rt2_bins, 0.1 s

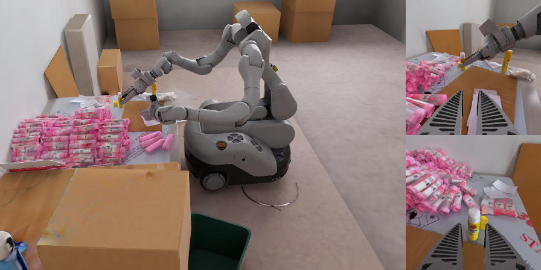R 705 -84 46, 80 14 -58, 18 -98 0, 51. L 565 124 82, 39 -83 -41, -91 -42 0, 32. Base. Camera 430 1846 1084, -9 -82 -56, -99 11 0

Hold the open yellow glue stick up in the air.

0 130 128 127 128 128 128 151 128 128 128 128 128 128 183 128 128 128
